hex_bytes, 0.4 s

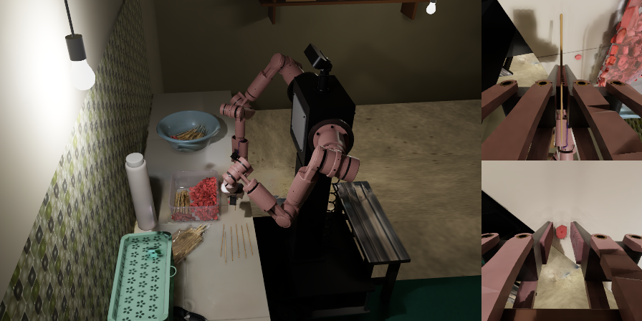R -5 1267 1759, -1 100 0, -74 -1 67, 22. L -20 1195 1466, 7 77 64, -99 0 11, 2. Camera 1282, 0 56 83, 100 0 0

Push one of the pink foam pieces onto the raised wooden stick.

8097FF7AD81A8427DFE94800800800800800800FFF
